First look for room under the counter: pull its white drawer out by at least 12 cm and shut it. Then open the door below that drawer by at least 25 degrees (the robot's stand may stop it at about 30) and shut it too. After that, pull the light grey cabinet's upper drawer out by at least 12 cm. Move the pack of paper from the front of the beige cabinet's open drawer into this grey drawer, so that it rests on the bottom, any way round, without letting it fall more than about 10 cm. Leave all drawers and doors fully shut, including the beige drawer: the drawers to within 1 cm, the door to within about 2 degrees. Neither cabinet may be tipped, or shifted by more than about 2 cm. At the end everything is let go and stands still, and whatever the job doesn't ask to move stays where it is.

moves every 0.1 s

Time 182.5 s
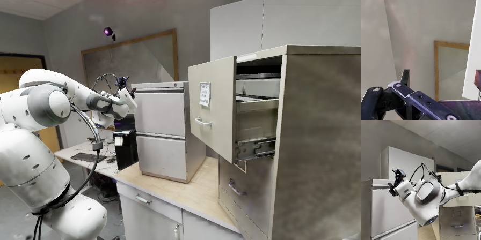C513 R429499521534441573525581554087e401516358

R494499486
R493501483
R493502482e487504483
R492503479e485505480
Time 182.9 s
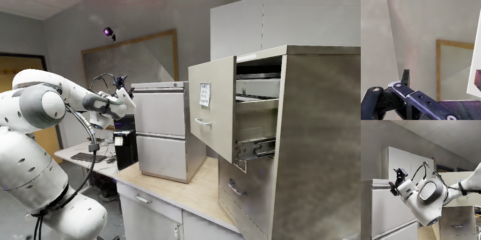C513 R427498517532440573526580555087e399517354

R492503476
R491504470
R491504466
R488505459
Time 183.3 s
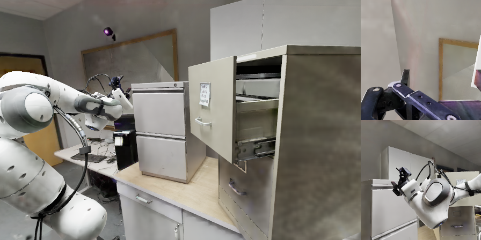C513 R423498511532439572527579555087e394519348

R485505454
R481505448
R479504443
R478504439
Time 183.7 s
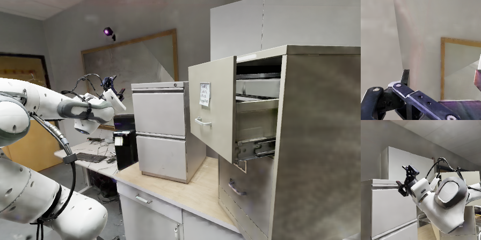C513 R417498498532439573526579555087e389524335

R479504437
R479505436
R480505436
R482504440
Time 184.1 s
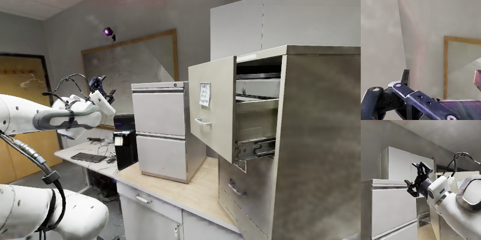C513 R409499482532439573525579556087e385534319

R484504444
R488505452
R491506459
R495510470496502503500
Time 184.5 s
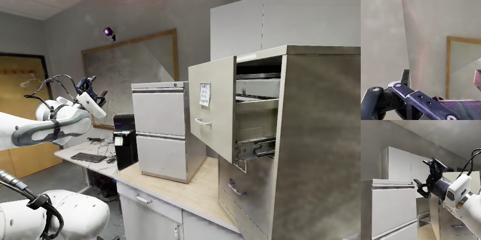C513 R404499469532439572526579556087e383545307

R497512479493502504500
R499515487490501505500
R500515492488501506500
R501513494488500506500
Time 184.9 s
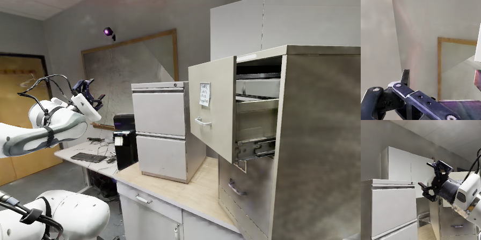C513 R404504465535446576523584549087e382550303

R501510495488500506500
R494510483491500505500
R487511472493500503500
R489511466495501502495e506540473
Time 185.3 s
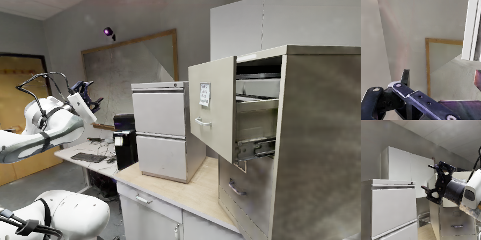C513 R402507462538454580519589542087e382555299

R494512463496503501495e505544473
R514510465496509501490
R530508468495514501495
R552504471494522502489
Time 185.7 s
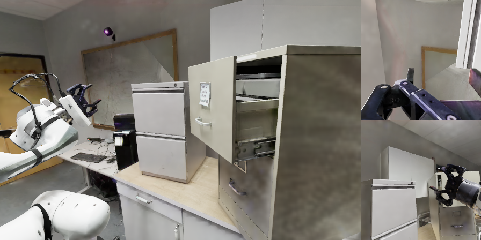C513 R406510453546457578522590537076e380566295

R569501472493528502494
R581499470492533504488e485506505
R585499469491535506493e490495508
R584503469488533510490
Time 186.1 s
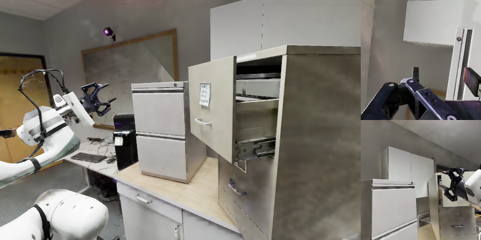C513 R429509444571462560529593524065e373569296

R582507470486532513500
R581512472485530517490
R580515475484529520495
R577516475483527523490
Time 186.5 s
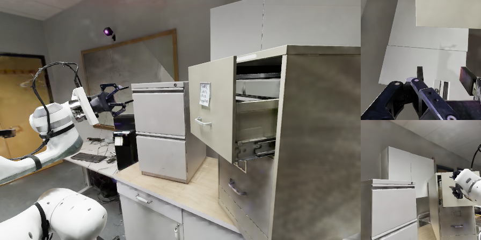C513 R453513432591479536521598506055e370566300

R576517475483525525495
R575520474484523528491
R574522472484521531495
R573526469485519533494
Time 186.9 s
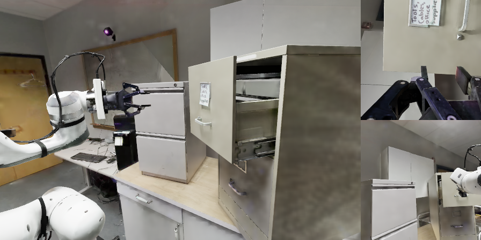C513 R472518421599501514500600493045e369557306

R572528467487517534500
R572531467489514533500
R572533467490512532500
R567533473492509528500
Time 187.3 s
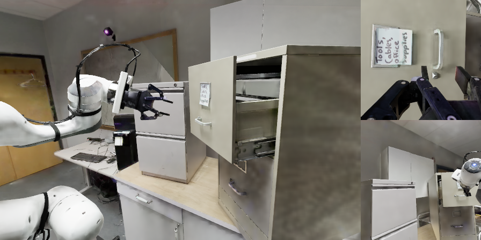C513 R495528406594533494466593488044e374544314

R561532479493506523500
R541522492494503517500
R524513501495500511500
R510505506496499508500
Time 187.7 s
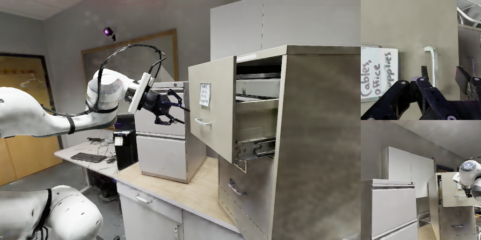C513 R507535401589544487454588488044e378538318

R504502507497498506500
R502502505497498506500
R502503505497498506500
R503502504498498505500
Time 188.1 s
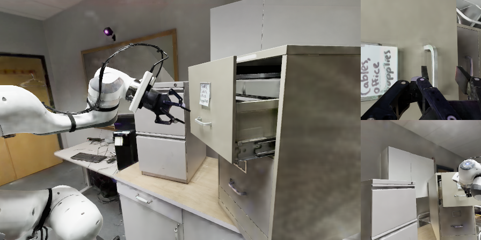C513 R507535402588547488452587486044e379536319

R503502504498499503500
R502502503
R501501502
hold
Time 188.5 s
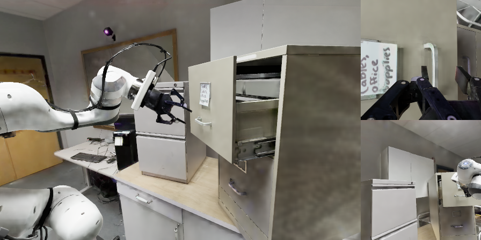C513 R508535403587548487450585485044e381535320

hold
hold
hold
hold
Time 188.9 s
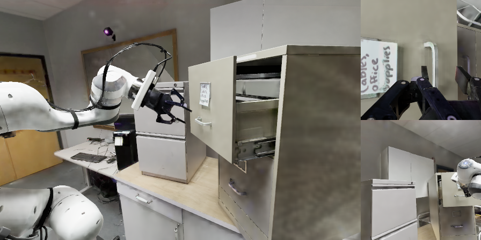C513 R508535403586549487450585485044e381535320

R499500499
R499500498
R499500498
R499500499
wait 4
R497497518500497494506
R494492537499494488506
R488486562499490480510
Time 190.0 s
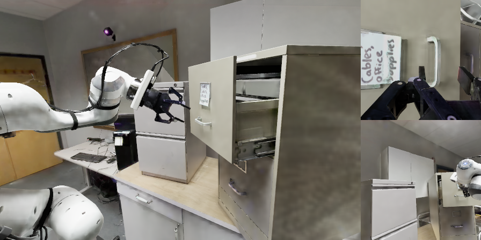C513 R507533407589544490455588482050e381535320

R484483581500487475500
R478484590502484473508
R475485593503483474505
R469486591505481476509
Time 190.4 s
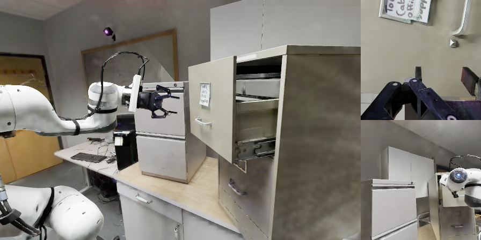C513 R498527432598518505483596478059e381532324

R464486589507479477506
R458486585509477480509
R454488582510476482505
R448489578511474484509
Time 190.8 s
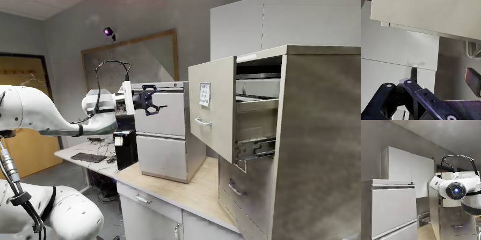C513 R484521456596494528510599486069e381530328

R444489576512473486505
R439490573512472488509
R435489572513470490505
R431489570513469493510
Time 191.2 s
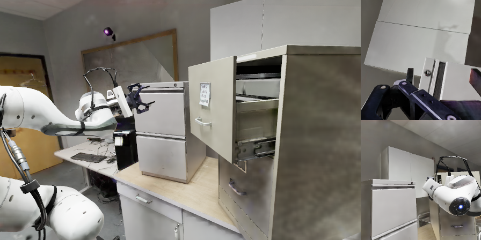C513 R464515475583475550527596504078e381529330

R429490568512468495506
R427491566511467496508
R426491566511466497500
R431492565509467499500
